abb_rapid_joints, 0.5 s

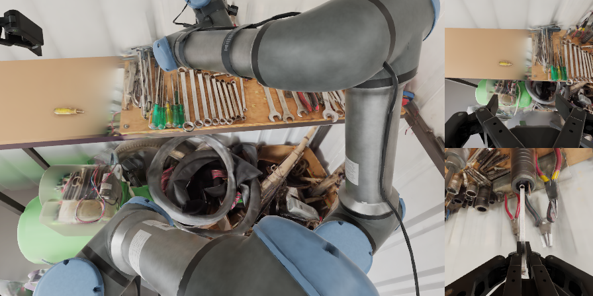R joints -60 -121 -91 -23 48 -138, 805 -144 236, 71 -36 -60, 45 89 0, 7. L joints -44 -53 -111 -85 70 40, 372 311 428, 49 0 -87, 2 -100 1, 88. Camera -60 34 757, 51 -15 -85, -16 -98 7
T_ROB_R: MoveAbsJ [-60.0,-120.8,-90.7,-23.1,47.9,-138.0], vmax, fine, tool0;
T_ROB_R: g_MoveTo 7.4;
T_ROB_L: MoveAbsJ [-44.2,-52.8,-110.9,-84.8,69.6,39.8], vmax, fine, tool0;
T_ROB_L: g_MoveTo 87.6;

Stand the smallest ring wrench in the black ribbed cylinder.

T_ROB_R: MoveAbsJ [-59.9,-122.4,-92.0,-20.3,47.8,-137.9], vmax, fine, tool0;
T_ROB_R: g_MoveTo 0.2;
